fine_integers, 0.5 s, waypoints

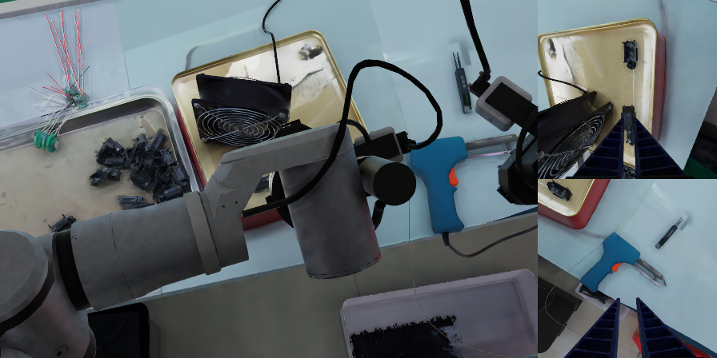R 360 -313 142, 36 6 -93, 57 -81 17, 22. L 418 -62 101, 42 -10 -90, -91 -13 -40, 13. Camera 157 36 855, 32 -7 -94, -22 -97 0
35956,-31339,14205,28767,9522,5634,2216,41838,-6171,10132,-21447,19191,-5679,1317

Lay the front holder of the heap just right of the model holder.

35984,-31365,14286,28761,9503,5647,2139,42002,-5885,9388,-21426,19162,-5625,0
